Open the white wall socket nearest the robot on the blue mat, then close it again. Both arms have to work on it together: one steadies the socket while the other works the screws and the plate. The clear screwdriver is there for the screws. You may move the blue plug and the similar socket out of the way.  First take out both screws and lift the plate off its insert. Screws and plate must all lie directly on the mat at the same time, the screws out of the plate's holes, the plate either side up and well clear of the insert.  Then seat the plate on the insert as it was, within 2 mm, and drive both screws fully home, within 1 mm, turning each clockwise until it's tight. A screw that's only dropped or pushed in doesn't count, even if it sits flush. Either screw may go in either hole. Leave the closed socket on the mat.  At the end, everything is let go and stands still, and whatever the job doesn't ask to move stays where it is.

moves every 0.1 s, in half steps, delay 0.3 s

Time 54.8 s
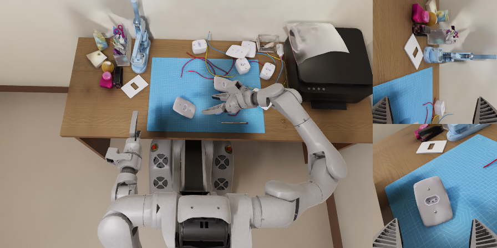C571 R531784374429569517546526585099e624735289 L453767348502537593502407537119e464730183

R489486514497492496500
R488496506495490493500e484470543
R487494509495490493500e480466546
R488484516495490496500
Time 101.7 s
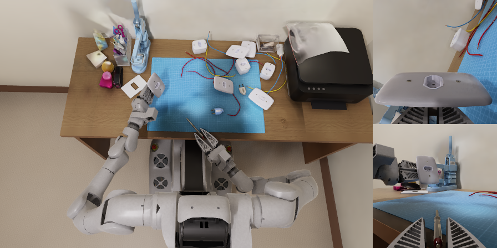C571 R521812350437498578578499563021e618751267 L464792409528508596542589480012e405746258

R497502496500498500489
R497502496
hold
hold
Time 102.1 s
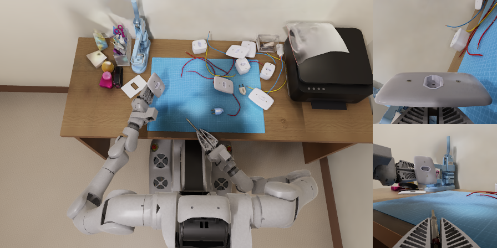C571 R521812351437498578578499563012e618751267 L464792409528508596542589480012e405746258

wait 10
R497480496
R496458498
R494426508501496494490
R490406520503494490490e565426503
R482400542504488482490e562416510
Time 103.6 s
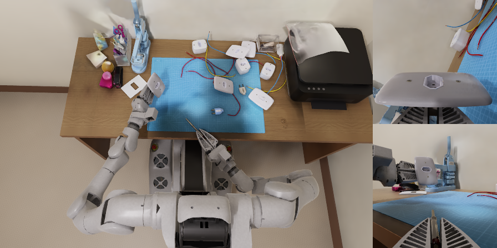C571 R521809351437499578578500563012e621749267 L464792409528508596542589480012e405746258

R477412558504486473490
R467416573507482468490
R462424579508478466490
R458426582508476464490
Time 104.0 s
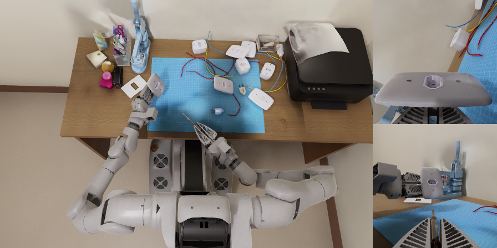C571 R517796353433503574574494567012e630737268 L464792409528508596542589480012e405746258

R457422586510474465490
R455420585509474467490
R455424585509474467490
R453428575510472469490
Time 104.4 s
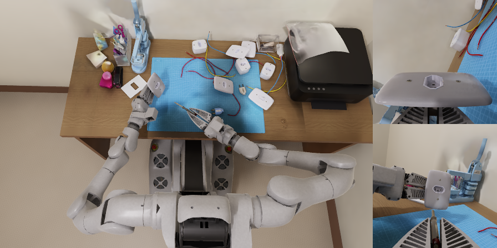C571 R508782369424522561556474579012e636722277 L464792409528508596542589480012e405746258

R456434572510474474490
R454456562508480479490
R449472555506486483490e453468579
R454492536504492491490e461482559
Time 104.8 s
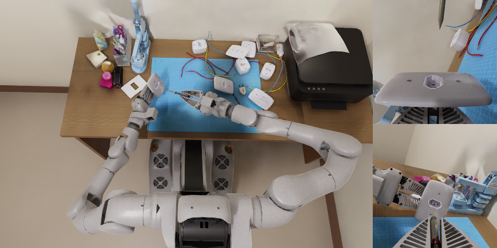C571 R499770384420537547532461586012e633713293 L464792409528508596542589480012e405746258

R460502523504494497490
R472510511
R480508504
R487504498
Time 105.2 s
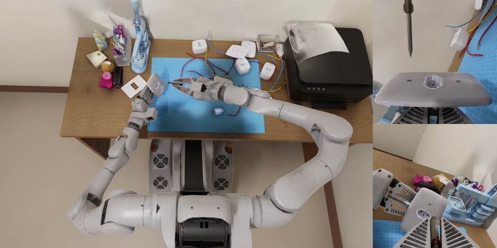C571 R491766394420544542521455587012e625709306 L464792409528508596542589480012e405746258

R494500499
R496498500
R496496498
R498496499
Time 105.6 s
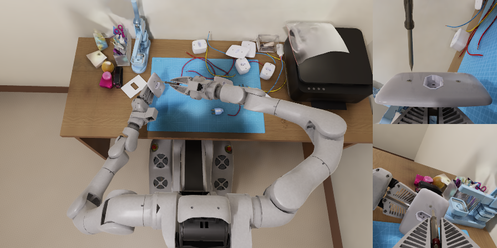C571 R488768395420544541520455587012e623709309 L464792409528508596542589480012e405746258

R498496499
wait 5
R500500500512494493490
R498498499524486487490
R496500498536478482490
R495500497544472479490
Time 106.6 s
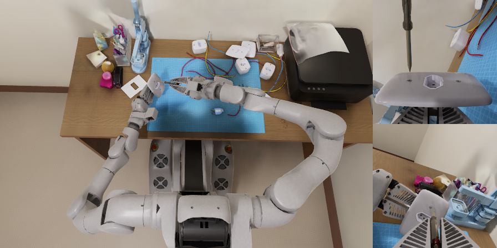C571 R487767395420544541519454587012e622709309 L464792409528508596542589480012e405746258

R495500497547470476490
R495500497551468473490
R495500497551468473490
R495498497550470475490
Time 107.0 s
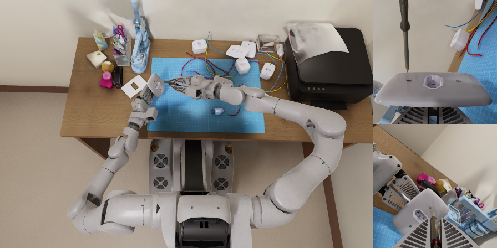C571 R487767395419543540498430572012e622708310 L464792409528508596542589480012e405746258

R496498498543474481490
R496498500536478482490
R497500501529482485490
R497498501526484488490
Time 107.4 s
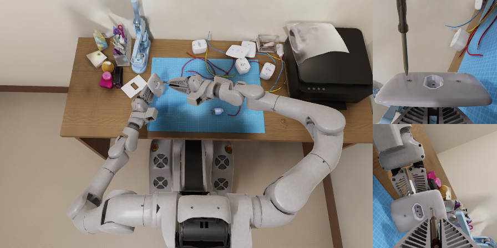C571 R486767394418544537471413540012e621705312 L464792409528508596542589480012e405746258

R502502501527484486490
R502502501529482485490
R502502501529482485490
R502502501527484486490
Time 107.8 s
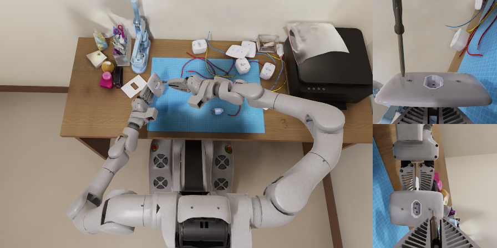C571 R485767394418545536458410516012e620703313 L464792409528508596542589480012e405746258

R501502503521488488490
R501502503518490491490
R501502503510494494490
R503502504
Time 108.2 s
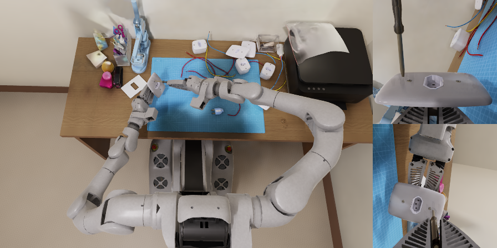C571 R486767394418545535450414493012e620701314 L464792409528508596542589480012e405746258

R502504501
R504504502
R504504502
R502506501
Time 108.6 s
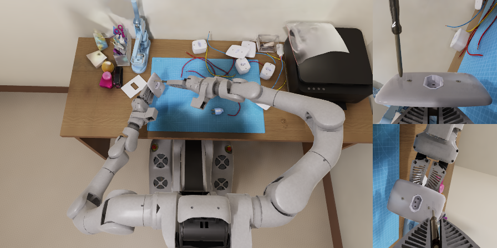C571 R485767394418546535448416487012e619700314 L464792409528508596542589480012e405746258

R502504501
hold
hold
hold
hold
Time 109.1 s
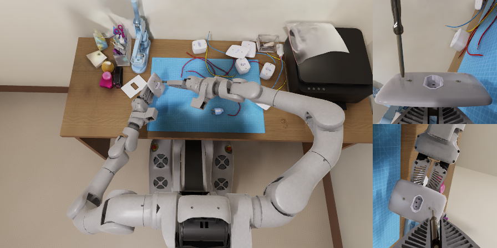C571 R486767394418546535447416487012e619700314 L464792409528508596542589480012e405746258

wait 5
R503500499488508506490 L498500499
R504500497477514511490
R504498497465520517490
R504496497458526518490
R504498497448532521490
R503498499440536527490
R504502500438538528490
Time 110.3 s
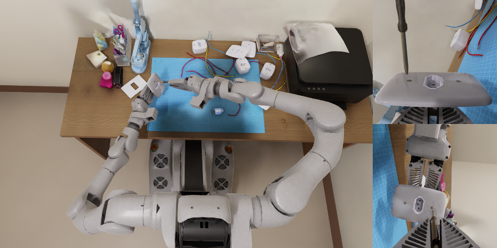C571 R487767394419547535453412509012e620701313 L464792409528508596542589480012e405746258

R503504499435540529490
R503504499435540529490
R503506499436540527490
R504506500436540527490 L501500498501500498490
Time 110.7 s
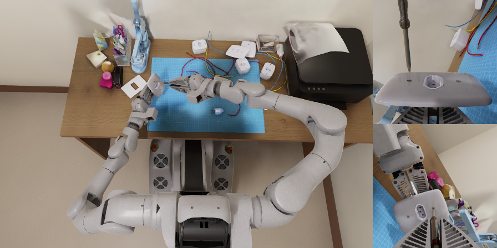C571 R487767393419547536479420556012e621704312 L463792409528508596542589480012e405746258

R504506497436538527490
R504506500436540527490
R504506502438540528490
R503506499438540528490
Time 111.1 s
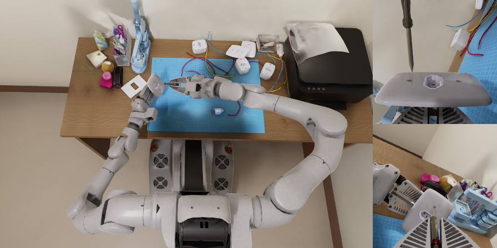C571 R487767393420548537514455588012e622707311 L463792409528508596542589480012e405746258

R504508500438542528490
R506508501438542528490 L500500500503500499490
R506508501438540528490
R505508503438540528490
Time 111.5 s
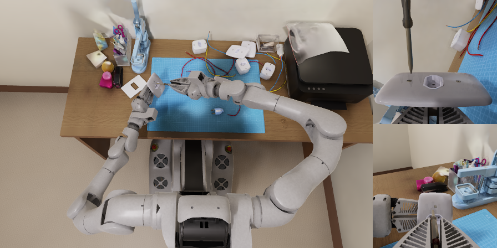C571 R487767393421549538545504589012e621709310 L463792409528508596542588480012e405746258

R505506503438542528490 L502494501
R504506500439542526490 L502496501
R504504502440540527490
R501504503446536525490
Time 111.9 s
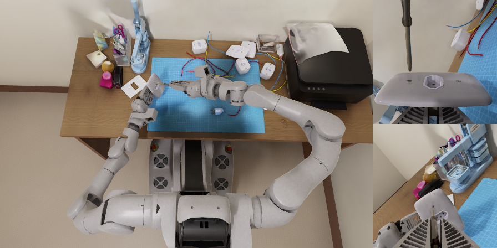C571 R487767393422550538562551559012e621712310 L463792408528507596543588481012e406747258

R505506504452534521490
R502504505462528519490
R499504502468522516490
R500504500474518512490 L500500500502498501490
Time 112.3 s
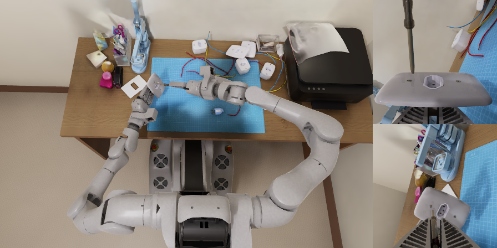C571 R488768394423552538561577519012e620715309 L463792408528507596543588481012e406747258

R497500501477516511490
R496500498499502502490 L496502500
R496498498522488491490 L495502502
R496498494527482486490 L496502500
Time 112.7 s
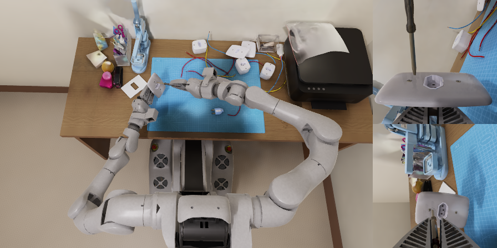C571 R488768395424552539552585487012e620717308 L464791408528506596543589482012e406747258

R497496496524482487490 L496502500
R496496498520486490490 L496502500
R498498499517490493490
R497498496508494497490
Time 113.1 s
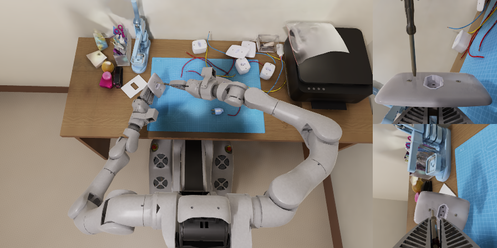C571 R488768395425552540557582501012e620717308 L464791408528506596543589482012e406747258

R498498495
hold
hold
hold
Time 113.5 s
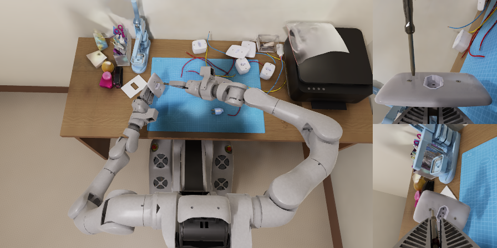C571 R487768395424551541560579513012e620716309 L464791408528506596543589482012e406747258

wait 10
L502500501
L504502500
L507502499
L507500499
L506500501
L508500502
L505498503
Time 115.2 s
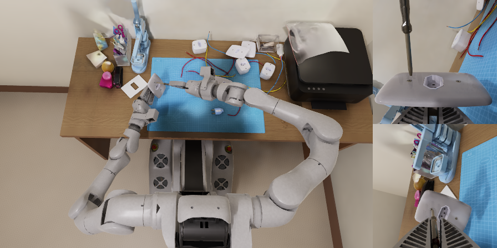C571 R487768395424551540560579513012e620716308 L464792408528506596543589482012e406747257

hold
hold
hold
hold
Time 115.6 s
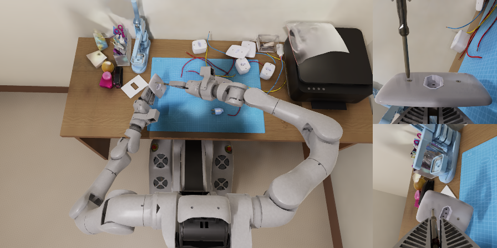C571 R487768395424551540560579513012e620716308 L465792408528506596543589482012e407748258

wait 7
L501500498
L502500496
hold
hold
hold
hold
hold
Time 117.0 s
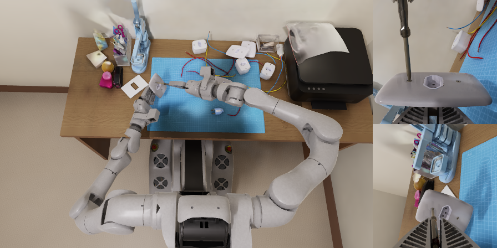C571 R487768395424551540560579513012e620716308 L466792408528506596543589482012e407748258

hold
hold
hold
hold
hold
hold
hold
hold
L500498500
L503498499
hold
hold
hold
hold
hold
hold
hold
hold
hold
hold
hold
L501500498
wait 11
L502498501
hold
R500500500508496497490
R498500499515490492490
R498500499524486487490
